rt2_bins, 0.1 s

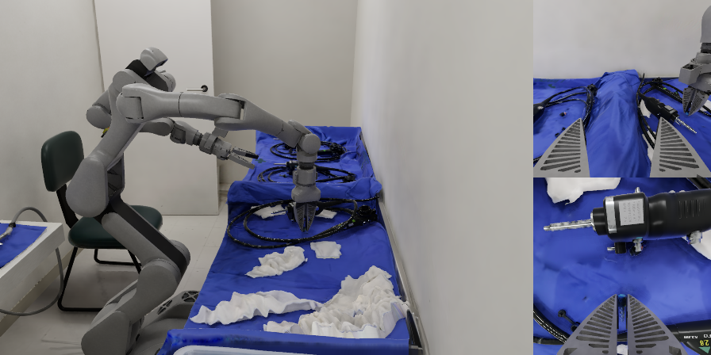R 562 -30 25, 0 0 -100, 93 37 0, 13. L 342 260 182, 93 -1 -36, -1 -100 0, 119. Camera 577 -1711 835, -9 94 -34, 100 9 0

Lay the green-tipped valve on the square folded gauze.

0 126 129 140 128 128 128 238 128 128 128 128 128 128 2
